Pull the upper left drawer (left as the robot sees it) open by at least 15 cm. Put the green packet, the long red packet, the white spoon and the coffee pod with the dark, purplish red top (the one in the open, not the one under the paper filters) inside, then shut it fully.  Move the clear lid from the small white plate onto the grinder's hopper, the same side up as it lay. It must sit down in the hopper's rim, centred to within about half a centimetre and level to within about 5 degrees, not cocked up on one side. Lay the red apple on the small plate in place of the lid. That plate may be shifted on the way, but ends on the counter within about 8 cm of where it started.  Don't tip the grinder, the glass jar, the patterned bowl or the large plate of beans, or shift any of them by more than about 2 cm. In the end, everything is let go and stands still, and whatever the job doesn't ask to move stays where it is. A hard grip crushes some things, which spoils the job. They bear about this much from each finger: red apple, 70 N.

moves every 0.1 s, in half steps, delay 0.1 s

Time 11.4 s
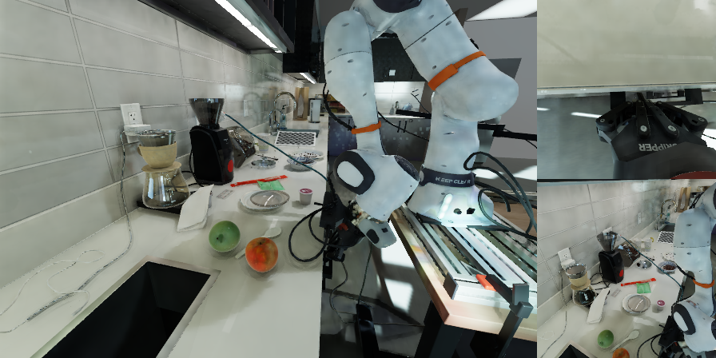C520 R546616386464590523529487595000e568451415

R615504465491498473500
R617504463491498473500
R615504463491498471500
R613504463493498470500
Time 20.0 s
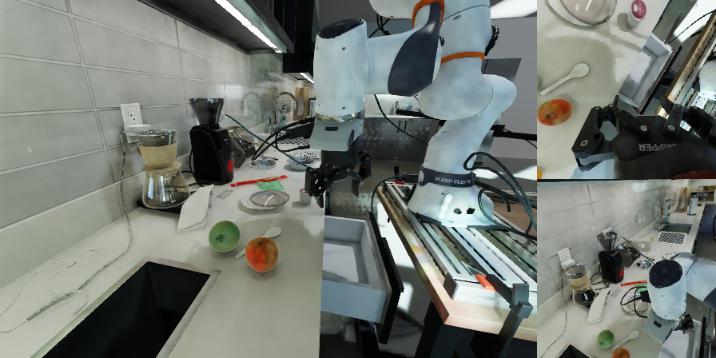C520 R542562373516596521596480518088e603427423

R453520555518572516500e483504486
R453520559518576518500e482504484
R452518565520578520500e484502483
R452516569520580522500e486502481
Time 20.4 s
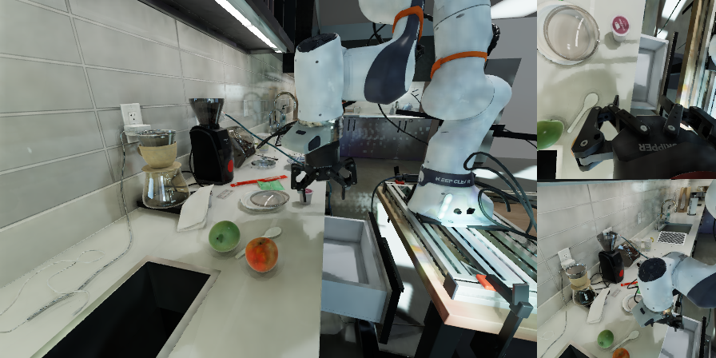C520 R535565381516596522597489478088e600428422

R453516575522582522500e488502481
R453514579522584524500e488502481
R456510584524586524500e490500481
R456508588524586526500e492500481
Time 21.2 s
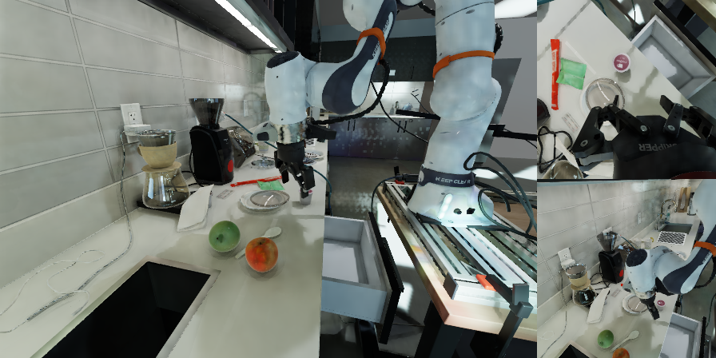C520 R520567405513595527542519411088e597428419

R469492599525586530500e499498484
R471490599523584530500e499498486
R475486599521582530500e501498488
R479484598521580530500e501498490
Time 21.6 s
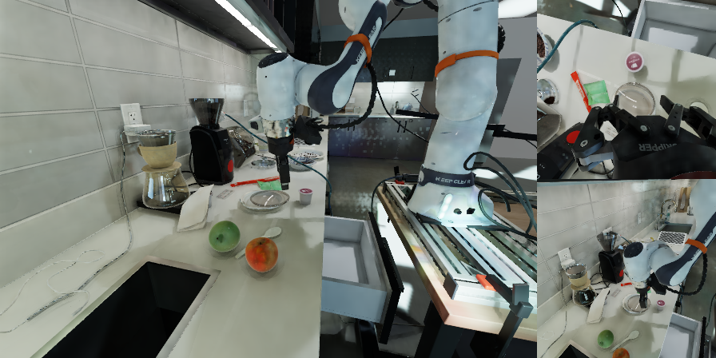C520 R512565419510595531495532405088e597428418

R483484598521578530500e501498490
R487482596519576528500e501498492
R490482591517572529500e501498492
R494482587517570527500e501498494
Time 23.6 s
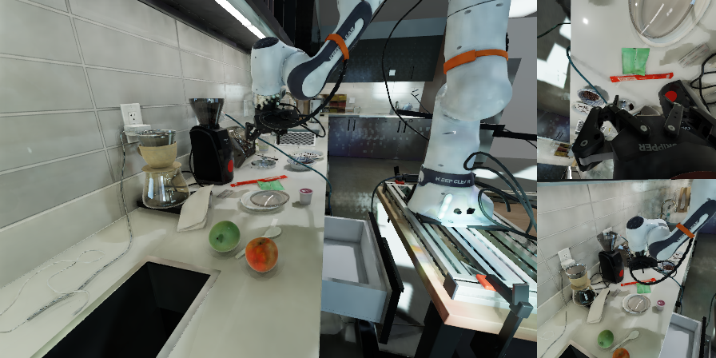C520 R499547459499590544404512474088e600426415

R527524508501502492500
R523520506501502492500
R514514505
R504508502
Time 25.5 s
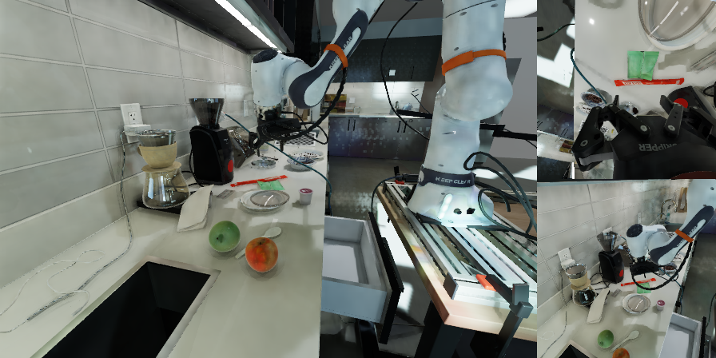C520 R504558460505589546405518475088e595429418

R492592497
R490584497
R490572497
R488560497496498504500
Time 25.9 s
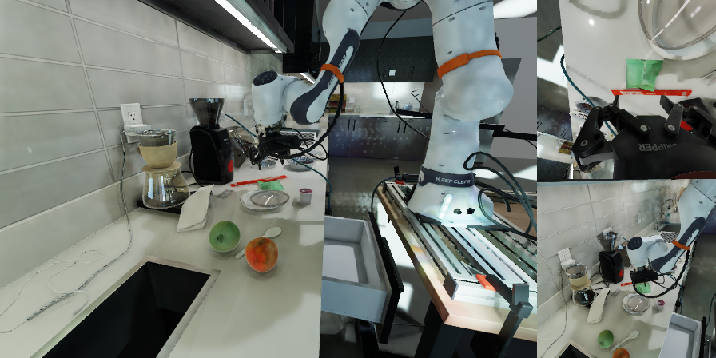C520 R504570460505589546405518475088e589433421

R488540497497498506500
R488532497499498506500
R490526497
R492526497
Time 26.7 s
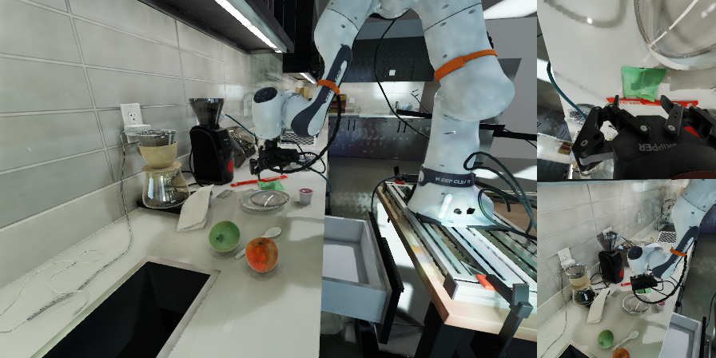C520 R504579460505588547405518475088e583437422

R491520495496498504500
R491514495496498504500
R491510495494498505500
R493506495496498504500
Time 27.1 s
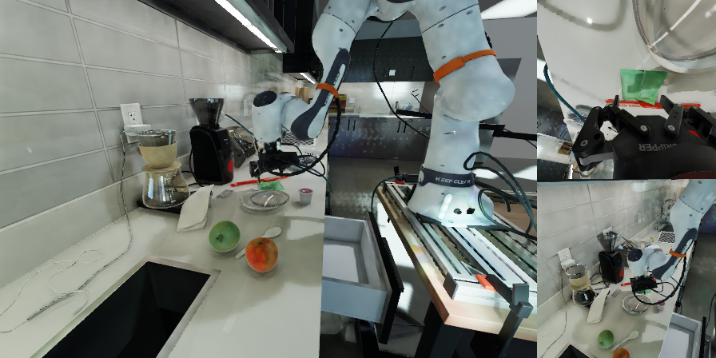C520 R503581460505588547405518475088e582438423

R494504497496498504500
R495504494496498504500
R498504496
R500504496
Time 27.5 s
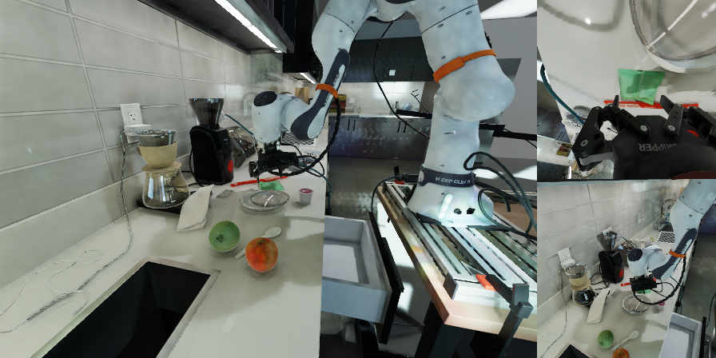C520 R502581460503589546405516475088e581439423

R504502498
R504500498
R506500497
R504498498
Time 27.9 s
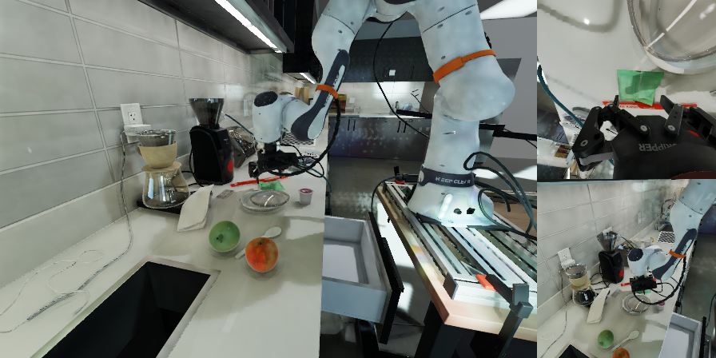C520 R502582460503589545405516474088e581439423

R504498500
hold
hold
hold
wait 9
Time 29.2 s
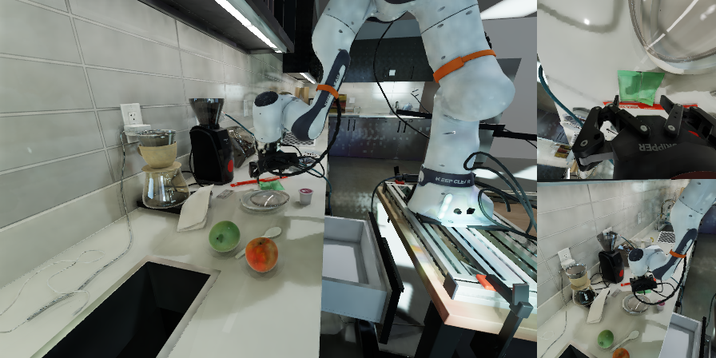C520 R503581460503589545405516474088e582439423

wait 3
R496508498500498498500
R491516495500494496500
R491522495500494496500
R491530495500494496500
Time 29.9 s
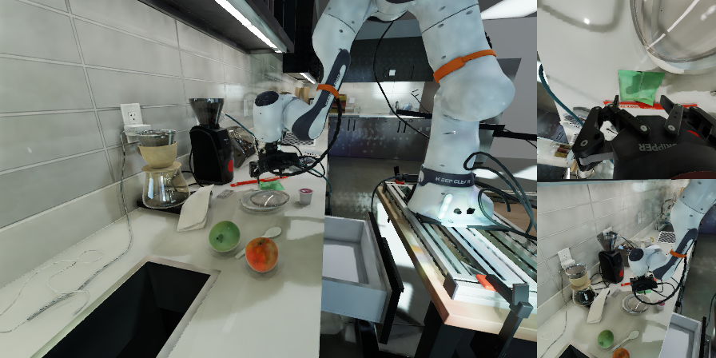C520 R503581460502589546405516473088e581439423

R496532496
R498532498
R500528502
R500524502498500500500
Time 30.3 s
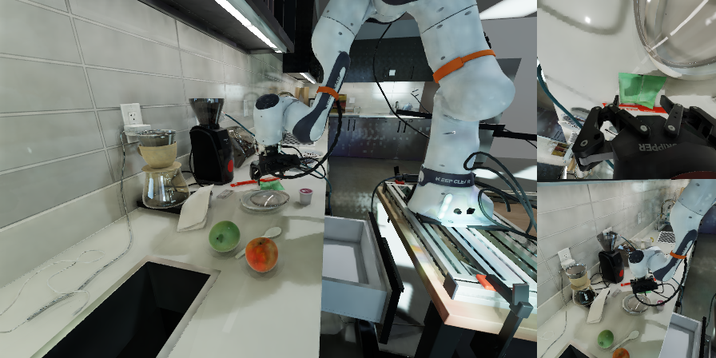C520 R503584459503589546406517472088e581439423

R502520502496500502500
R504520502497500506500
R504518504497500508500
R506516503497500508500
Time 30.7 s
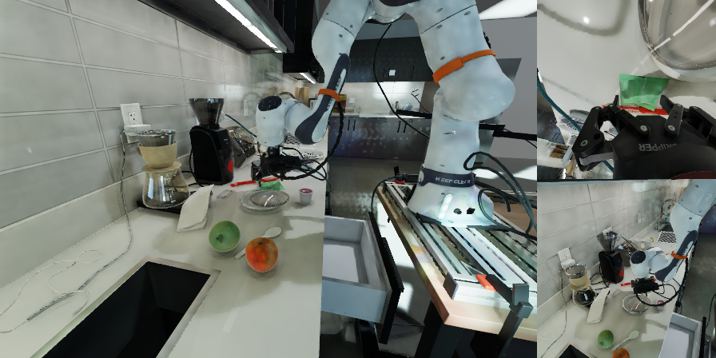C520 R504585460500589545405515471088e581439424

R506514503495502511500
R506512501495502511500
R508512501495502513500
R510512503495500513500
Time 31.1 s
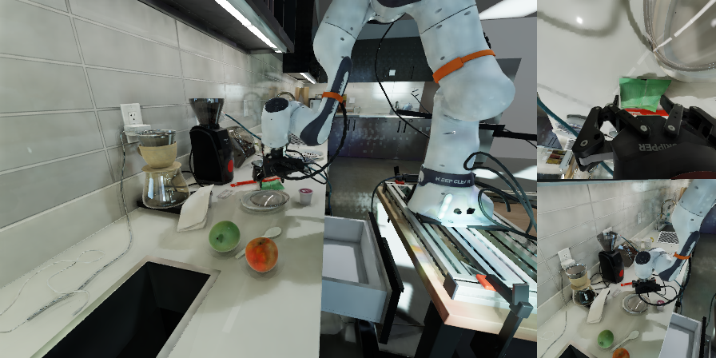C520 R505587460495590543405508471088e581439425

R512512503495500511500
R514512503495502511500
R512512503497502508500
R510512503497502506500
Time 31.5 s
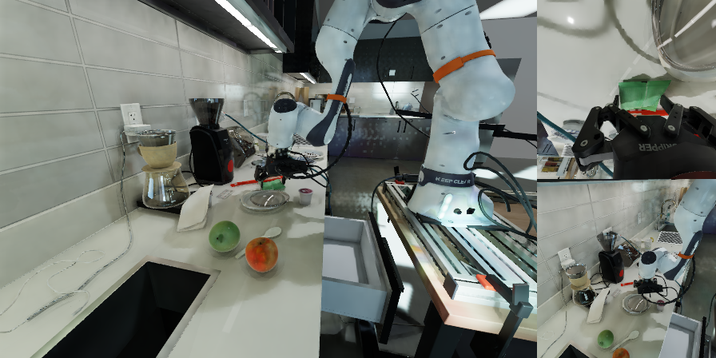C520 R506588460489591541404501471088e582439425

R508512501
R506510501
R506510501
R504508502
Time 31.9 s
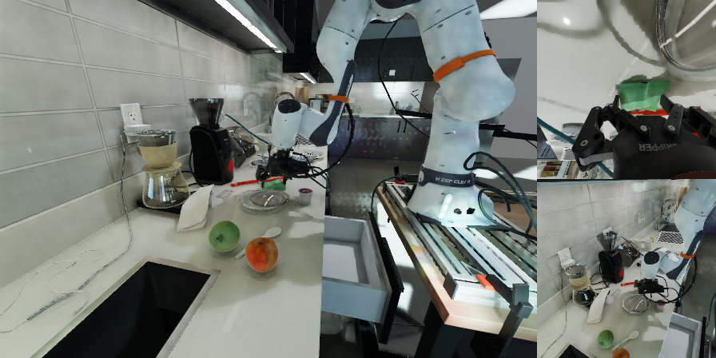C520 R506588460487591540404499471088e582439425

R504508502
R504508502
R504508502
R504508502
R504508502
R502508502
R502508502
R502508500
R502506500
R500506500500500498486
R500506500500500498486
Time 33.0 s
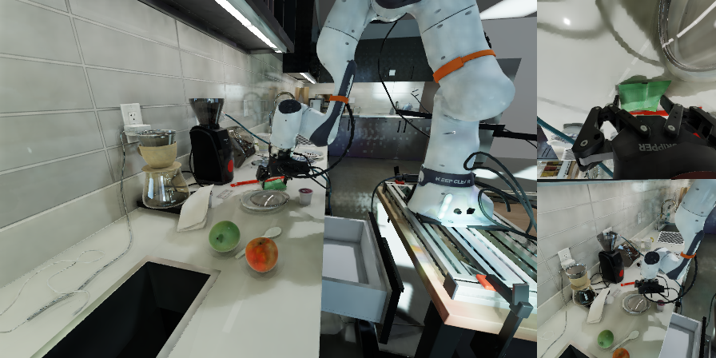C520 R506588460487591540404499471087e582439425

R502508500500500498488
R506514499500500496494
R506514499
R504514500
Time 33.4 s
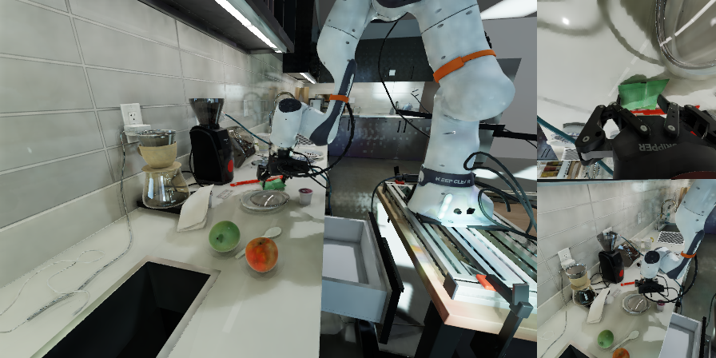C520 R506587461487591540404499471077e583438425

R504514500
R504514500
R504514498
R504514498
R504514498
R504506498
R504498498
R506472497
R506446497
R508424497
R508408497
R506418497
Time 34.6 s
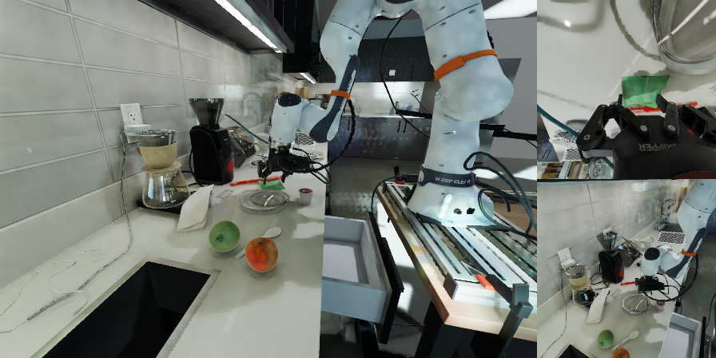C520 R507581461488591539404499472074e587435425

R504432498
R500500500500500500500
R500500500
R496502500
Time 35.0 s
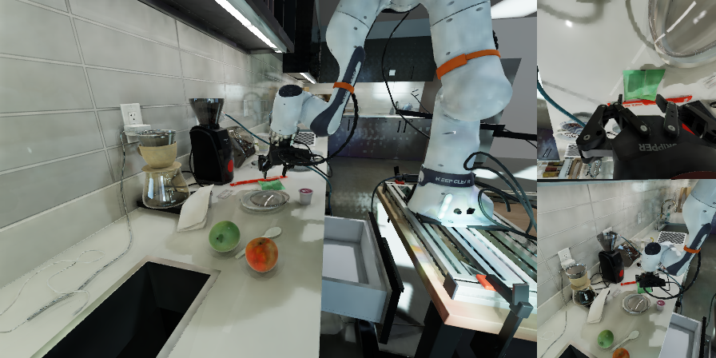C520 R508579461489592539404500472074e589433424

R488490501
R484484501
R482482500
R482482500
R474484500504498498505
R466484499507498491505
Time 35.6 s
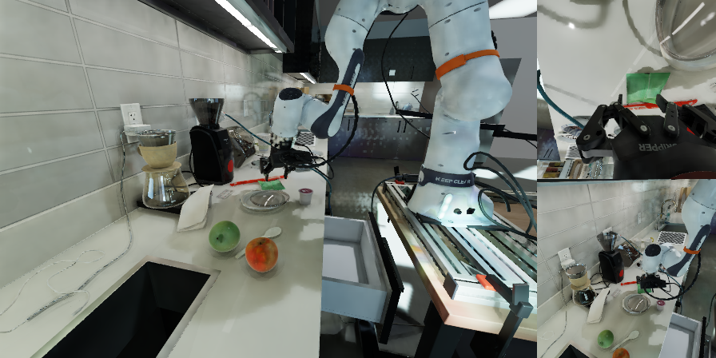C520 R508580461489592539404500473075e588434424

R462488498509498485509
R459496496510496481505
R459504494510496477508
R459508496510496475505
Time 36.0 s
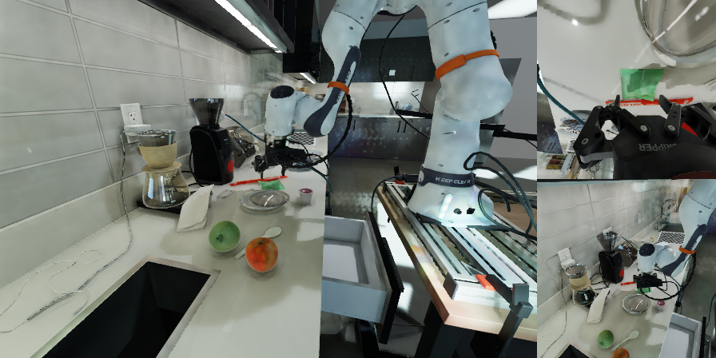C520 R504578461496590543404509472086e586436423

R468516497508498481500
R476522498505498487500
R486526499501498492500
R492526501501500494500
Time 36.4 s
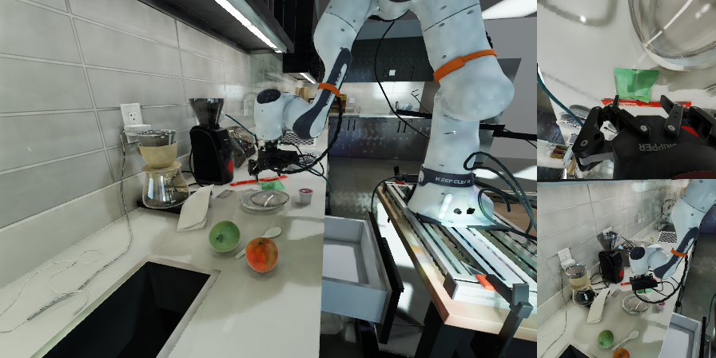C520 R501582460500589545405514472088e582438424

R492518503
R490512503
R490508505
R492504505
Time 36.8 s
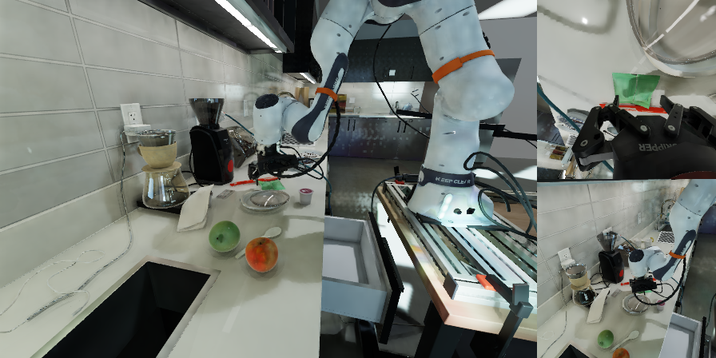C520 R501584460501590544405515472088e580440424

R494502505
R496500504
R501498506
R503498506
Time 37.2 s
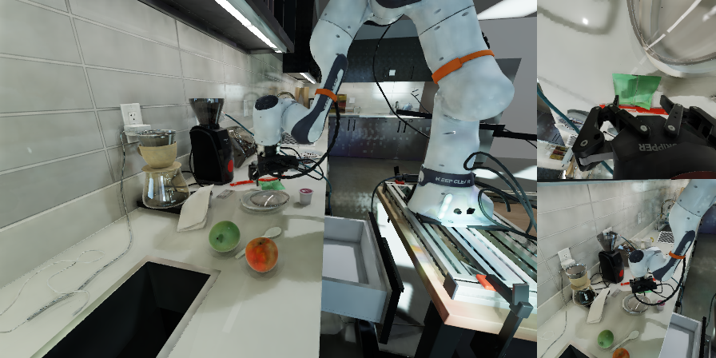C520 R502585460501590544405515472088e580440424

R507498505502498502500
R511500505500498504500
R510502503501498508500
R512500501499500510500
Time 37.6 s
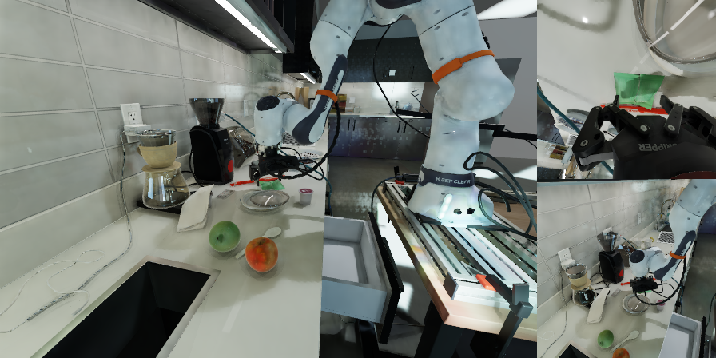C520 R502585461500590544405514471088e580440425

R512498501499500512500
R512496499497500512500
R512494499497500514500
R512492501497500514500
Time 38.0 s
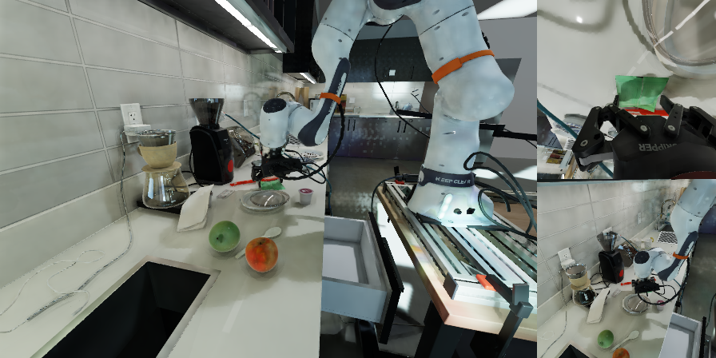C520 R504587462495590543405509471088e580440425

R512492501497500516500
R512492499497500514500
R514494499497500512500
R514496497497500508500
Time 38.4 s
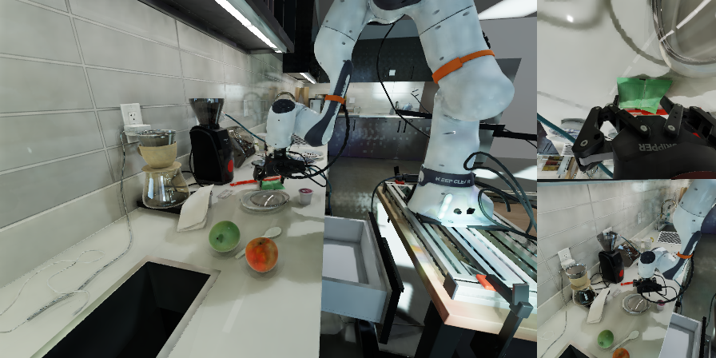C520 R505588462489590541404502471088e581440426

R508492497499500506500
R504490496
R500488496
R500488498
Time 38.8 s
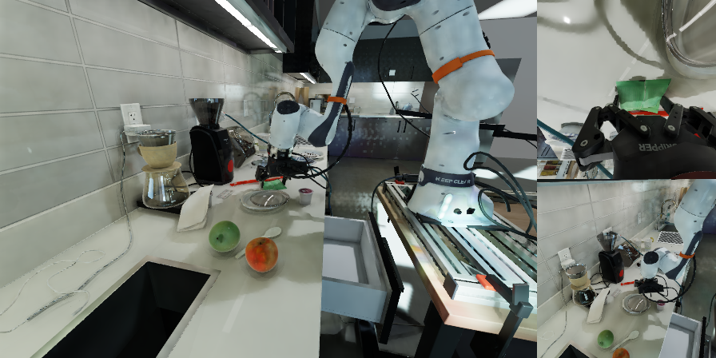C520 R506589462488591540404500471088e581440426

R500488498
R500488498
R502488498
R502488498
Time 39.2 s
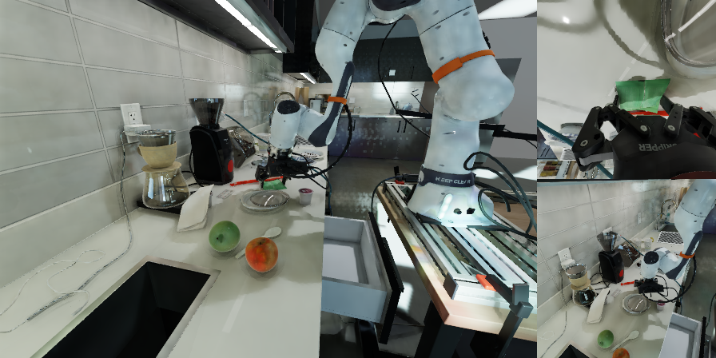C520 R505588462487591540404499471088e581440426

R502490498
R502494498
hold
hold
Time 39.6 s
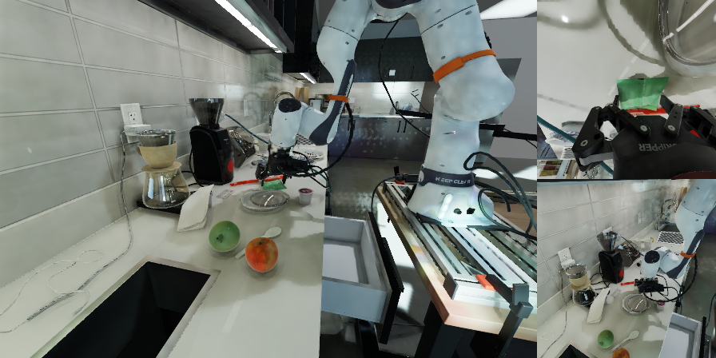C520 R506587462486590541404499471088e582439426

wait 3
R498502502
R496502504
R495504507
R495506509
R493508507
R492510505
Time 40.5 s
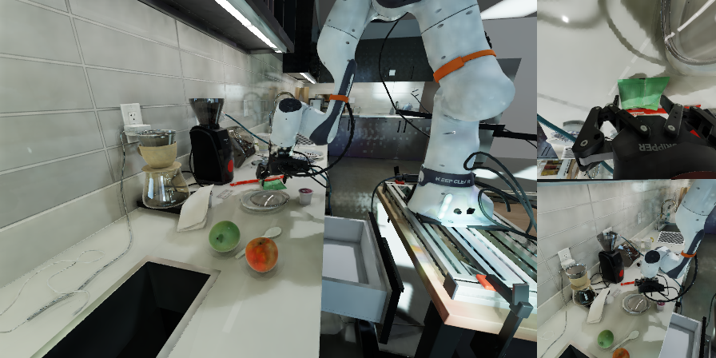C520 R506587462487590541404499471088e582439426

R492512505
R492514503
R492516503
R492518503
R492518503
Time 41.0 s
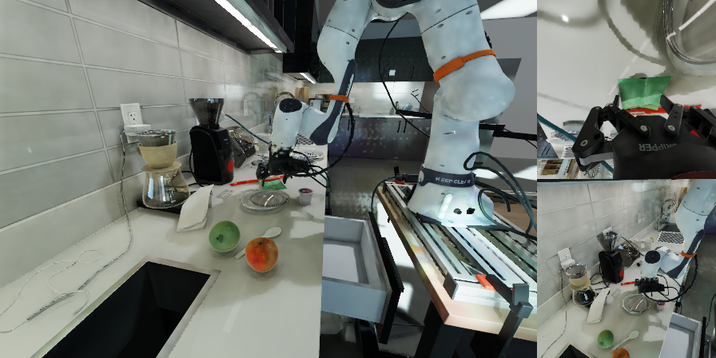C520 R506587463486590541404499471088e582439426

R492518503
R490518503
R490516503
R490516501
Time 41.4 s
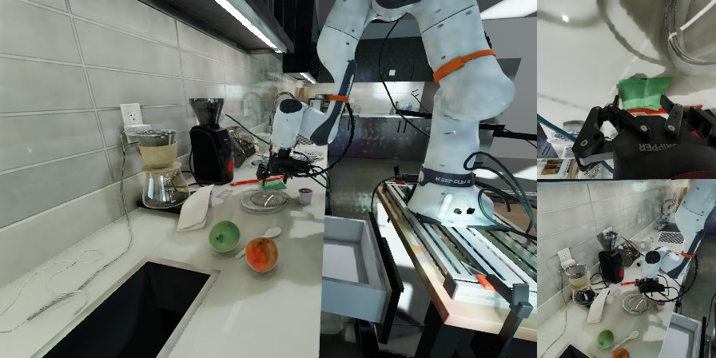C520 R507587463487590541404499471088e582439426

R490516501
R490516501
R492514501
R496510500
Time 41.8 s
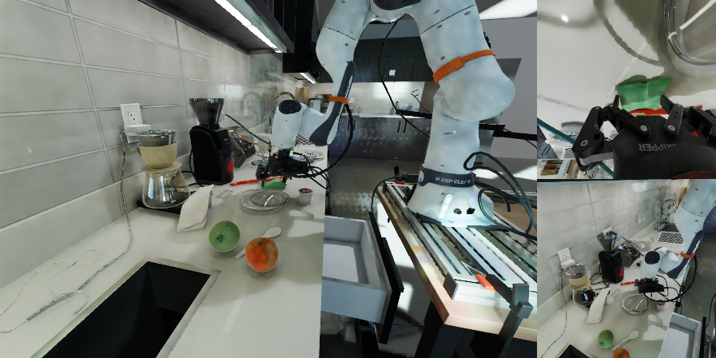C520 R505588463486590541404499471088e581439426

R498508500
R500506500
R500506500
R500506500500500500486
